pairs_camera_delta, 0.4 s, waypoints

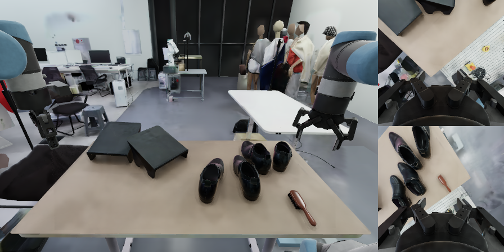R 391 51 552, 0 90 44, 78 27 -56, 85. L -408 43 526, 1 90 43, 75 29 -60, 85. Camera 583, 0 -90 -45

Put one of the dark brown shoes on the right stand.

R: position x=-115 y=+19 z=+114 rotation rx=+9.6 ry=-5.6 rz=-7.5 | L: position x=+0 y=+0 z=+0
